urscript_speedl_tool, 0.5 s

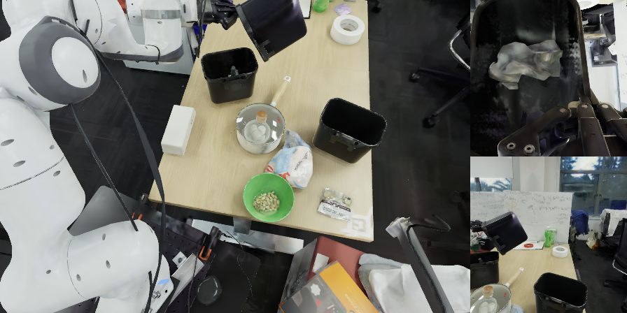R 22 577 788, 93 24 29, -27 -12 95, 4. Camera 885, -1 90 44, 100 1 0

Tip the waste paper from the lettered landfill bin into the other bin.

speedl(in_tool([-0.001, -0.001, -0.001, 0.00, 0.00, 0.00]), a=5)
rq_move(255)
